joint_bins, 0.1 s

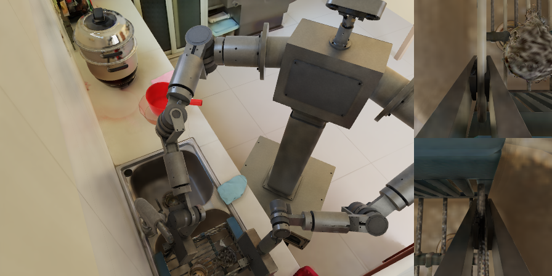R joints -13 86 -30 -32 74 66 93, 756 -279 -36, 39 -27 -88, -57 -82 0, 5. L joints 30 97 -20 -42 -37 68 -32, 672 0 -26, 34 -25 -91, -57 -82 0, 5. Torso joints 35. Base. Camera 993 29 1228, -52 -29 -80, -48 88 0

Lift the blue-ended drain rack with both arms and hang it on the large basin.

127 128 128 128 128 128 128 0 129 128 128 128 128 127 128 0 128 128 128 128
